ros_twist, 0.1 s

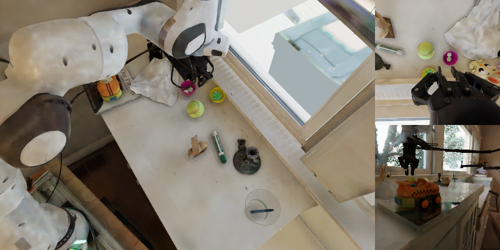R 651 -30 88, 2 -1 -100, 29 96 -1, 38. Camera 203 -356 811, 35 29 -89, 65 -76 1

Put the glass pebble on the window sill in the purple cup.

twist: {linear: {x: 0.050, y: -0.124, z: 0.061}, angular: {x: -0.03, y: -0.09, z: 0.00}}
gripper: {position: 0.038}
